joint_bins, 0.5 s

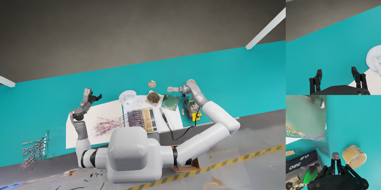R joints 104 62 -127 -91 16 32 48, 477 -387 128, 27 -10 -96, 96 -8 28, 5. L joints 7 26 -19 -116 -10 56 -33, 469 337 170, 79 -21 -58, -26 -96 -1, 72. Camera 55 -49 1254, 34 0 -94, -3 -100 -1

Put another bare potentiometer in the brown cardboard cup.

118 117 131 172 132 104 124 0 128 128 128 128 128 128 128 255
